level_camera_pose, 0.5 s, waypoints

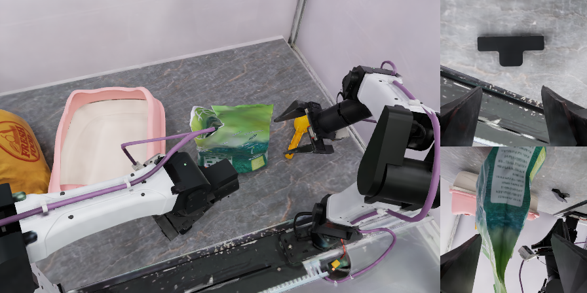R 166 593 419, -65 76 9, 21 29 -93, 82. L -83 646 228, -28 91 31, 74 -1 67, 65. Camera 745, 0 84 55, 100 0 0
R542648355435576509521529407082 L479662307472591531574499567065

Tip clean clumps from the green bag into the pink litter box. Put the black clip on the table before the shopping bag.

R539650357434575505508513401082 L479662307471590531574501567064
